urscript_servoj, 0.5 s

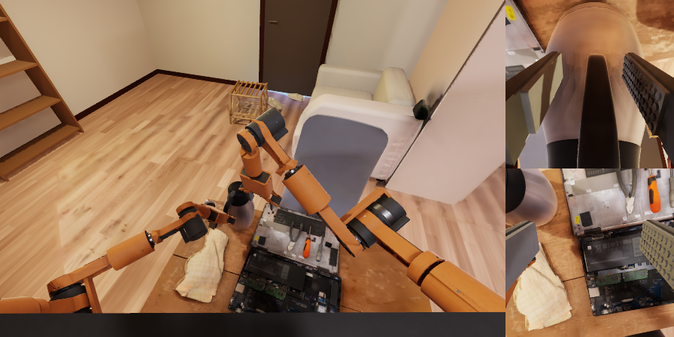R joints 159 -109 -125 -59 15 119 70, 496 -29 331, 22 -13 -97, -50 -87 0, 70. L joints -109 -85 148 -85 -3 63 149, 568 105 133, 46 -27 -84, 50 87 -1, 47. Torso joints 120. Base. Camera 55 1 928, 71 0 -70, 0 -100 0
servoj([2.7790, -1.9015, -2.1759, -1.0339, 0.2535, 2.0783, 1.2145]) # right
rq_move(8) # right
servoj([-1.9022, -1.4858, 2.5905, -1.4895, -0.0552, 1.0944, 2.6052]) # left
rq_move(91) # left
set_torso([0.120])
set_base([0.000, 0.000, 0.0000])

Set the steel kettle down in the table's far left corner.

rq_move(1) # right
servoj([-1.8189, -1.3548, 2.6207, -1.8465, -0.0279, 1.2977, 2.5546]) # left
rq_move(0) # left
set_base([0.000, 0.000, 0.0004])
